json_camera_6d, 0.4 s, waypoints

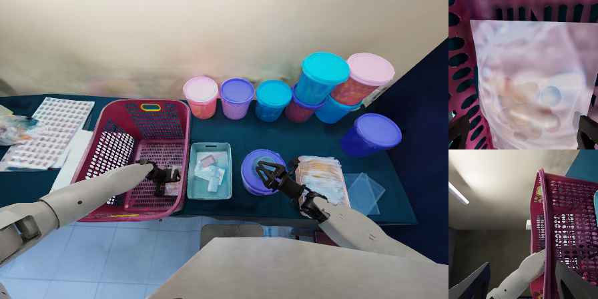R 129 63 573, -77 -57 29, 1 45 89, 59. L -285 170 881, 35 41 84, -94 16 31, 90. Base. Head 0 63. Camera 893, 0 -44 -90
{"right": {"position": [0.129, 0.063, 0.573], "rotation": [0.636, -0.693, 0.340, 0.009, 0.447, 0.895], "gripper": 0.059}, "left": {"position": [-0.285, 0.170, 0.881], "rotation": [0.004, 0.897, -0.441, -0.937, 0.158, 0.312], "gripper": 0.090}, "base": [0.000, 0.000, 0.000], "head": [0.001, 1.103]}

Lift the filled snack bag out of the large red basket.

{"right": {"position": [0.129, 0.063, 0.572], "rotation": [0.635, -0.692, 0.345, 0.004, 0.449, 0.893], "gripper": 0.060}, "left": {"position": [-0.295, 0.169, 0.878], "rotation": [0.005, 0.897, -0.441, -0.946, 0.148, 0.290], "gripper": 0.090}, "base": [0.000, 0.000, 0.000], "head": [0.000, 1.104]}
